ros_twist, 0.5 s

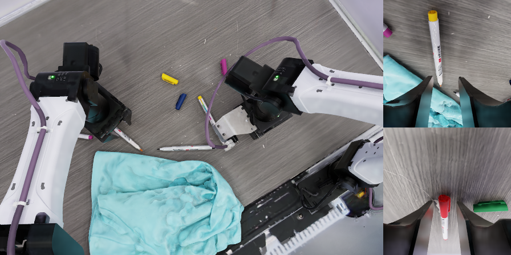R 208 -253 15, 0 0 -100, 100 2 0, 32. L 353 65 45, 5 -3 -100, 31 -95 5, 35. Camera 146 0 759, 16 -10 -98, -53 -85 0

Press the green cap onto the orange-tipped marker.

right_twist: {linear: {x: 0.048, y: 0.010, z: 0.073}, angular: {x: 0.13, y: -0.31, z: -0.39}}
right_gripper: {position: 0.038}
left_twist: {linear: {x: 0.000, y: 0.000, z: 0.000}, angular: {x: 0.00, y: 0.00, z: 0.00}}
left_gripper: {position: 0.035}
